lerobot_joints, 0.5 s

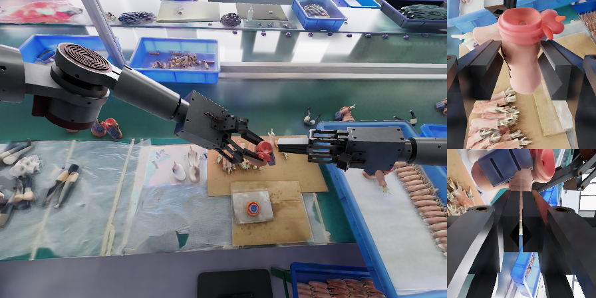R joints 16 68 -51 -107 -45 33 70, 433 -59 210, 32 86 -39, 24 32 92, 2. L joints -23 59 53 -86 -23 -34 -57, 429 6 198, -4 -80 -60, -96 20 -19, 31. Camera 205 115 563, 53 -6 -85, -5 -100 4
{"right_j1.pos": 16.5, "right_j2.pos": 68.0, "right_j3.pos": -50.8, "right_j4.pos": -107.0, "right_j5.pos": -45.3, "right_j6.pos": 33.1, "right_j7.pos": 70.0, "right_grip.pos": 2, "left_j1.pos": -22.6, "left_j2.pos": 59.5, "left_j3.pos": 53.1, "left_j4.pos": -85.6, "left_j5.pos": -22.9, "left_j6.pos": -33.7, "left_j7.pos": -57.2, "left_grip.pos": 38}

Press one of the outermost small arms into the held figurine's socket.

{"right_j1.pos": 27.3, "right_j2.pos": 73.5, "right_j3.pos": -50.4, "right_j4.pos": -112.7, "right_j5.pos": -20.1, "right_j6.pos": 31.8, "right_j7.pos": 77.4, "right_grip.pos": 51, "left_j1.pos": -22.5, "left_j2.pos": 59.6, "left_j3.pos": 52.8, "left_j4.pos": -85.6, "left_j5.pos": -23.1, "left_j6.pos": -33.8, "left_j7.pos": -57.1, "left_grip.pos": 0}
